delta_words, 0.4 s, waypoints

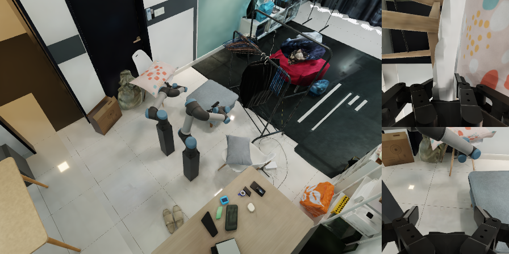R 224 1968 1739, -60 57 55, 68 1 73, 82. L -388 2311 2556, -63 1 77, 0 -100 2, 22. Camera 2728, 0 80 60, 100 0 0

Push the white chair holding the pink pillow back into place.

R right 0 tipaway 0 open 1 L left 11 up 4 away 3 tipaway 1 ccw 1 close 22
